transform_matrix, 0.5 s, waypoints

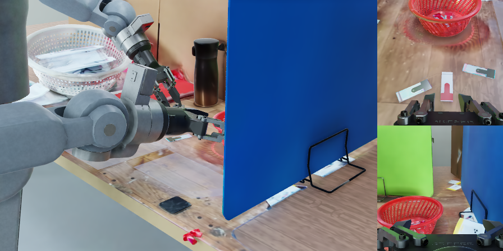R 417 -215 136, 95 14 -27, 14 -99 -1, 103. L 508 133 47, 18 -68 -71, -97 -24 -2, 36. Camera -112 -908 483, 50 78 -38, 84 -54 -1
right matrix: 0.272 0.140 0.952 0.417 0.026 -0.990 0.138 -0.215 0.962 -0.012 -0.273 0.136; gripper: 0.103
left matrix: 0.152 -0.972 0.182 0.508 -0.697 -0.236 -0.677 0.133 0.701 -0.024 -0.713 0.047; gripper: 0.036

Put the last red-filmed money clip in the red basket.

left matrix: 0.146 -0.978 0.151 0.515 -0.705 -0.210 -0.678 0.092 0.694 -0.008 -0.720 0.016; gripper: 0.035
